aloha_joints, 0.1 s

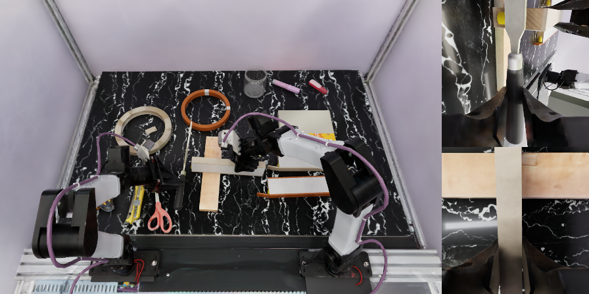R joints 32 106 66 -22 -36 -46, 300 -25 54, 2 70 -72, 100 -4 -1, 22. L joints 1 80 25 0 56 -32, 232 161 75, 34 -82 -45, 3 -47 88, 19. Camera -174 7 949, 52 2 -85, 1 -100 -2
[0.019, 1.391, 0.442, -0.007, 0.984, -0.554, 0.22, 0.550, 1.842, 1.145, -0.392, -0.627, -0.811, 0.25]

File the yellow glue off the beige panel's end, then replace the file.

[-0.071, 1.439, 0.308, 0.299, 0.922, -0.720, 0.00, 0.550, 1.842, 1.145, -0.393, -0.627, -0.811, 0.00]
